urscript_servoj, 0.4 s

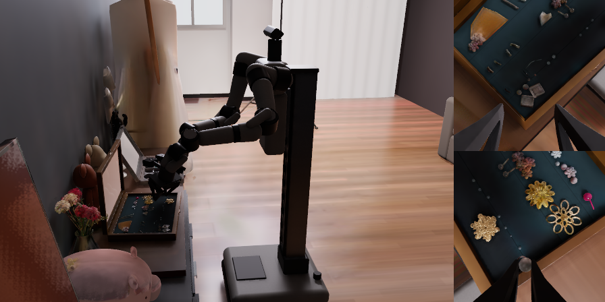R joints -9 -8 -43 -82 -8 57 -14, 516 165 73, 36 46 -81, 79 -62 0, 12. L joints -12 60 -1 -90 0 31 -70, 526 445 153, 26 -28 -92, -74 -68 0, 48. Torso joints 629. Base. Camera 443 1913 853, -10 -93 -34, -99 11 0
servoj([-0.1576, -0.1443, -0.7452, -1.4367, -0.1382, 1.0001, -0.2448]) # right
rq_move(222) # right
servoj([-0.2024, 1.0389, -0.0253, -1.5675, -0.0018, 0.5399, -1.2151]) # left
rq_move(118) # left
set_torso([0.629])
set_base([0.000, 0.000, 0.0000])

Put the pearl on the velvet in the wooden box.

servoj([-0.1087, -0.2177, -0.7628, -1.3283, -0.1742, 0.9344, -0.2024]) # right
rq_move(236) # right
rq_move(113) # left
set_base([0.000, 0.000, 0.0003])
